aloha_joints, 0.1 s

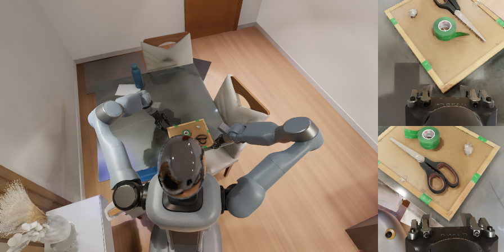R joints 65 46 -127 112 93 -17 -6, 441 -160 29, 23 36 -91, 84 -54 0, 56. L joints 131 64 -61 -65 -63 -15 56, 556 156 30, -9 -41 -91, -95 30 -4, 55. Camera -192 -31 1198, 55 3 -83, 4 -100 0
[2.287, 1.111, -1.060, -1.137, -1.101, -0.259, 0.980, 0.53, 1.140, 0.805, -2.220, 1.959, 1.628, -0.305, -0.107, 0.54]

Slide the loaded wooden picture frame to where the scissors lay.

[2.298, 1.114, -1.060, -1.133, -1.098, -0.262, 0.968, 0.54, 1.120, 0.812, -2.216, 1.950, 1.626, -0.294, -0.096, 0.54]
